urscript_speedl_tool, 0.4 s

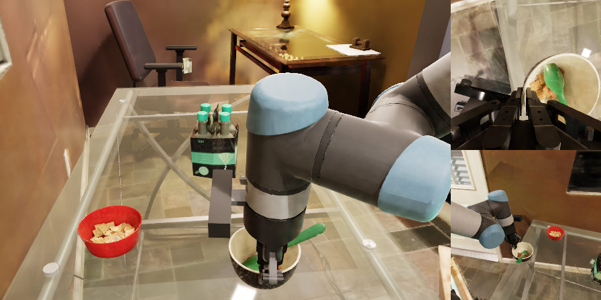R 60 403 410, 0 98 21, 4 -21 98, 5. Camera 497, 0 45 89, 100 0 0

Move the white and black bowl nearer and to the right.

speedl(in_tool([0.004, -0.010, 0.047, 0.00, 0.00, -0.01]), a=5)
rq_move(254)
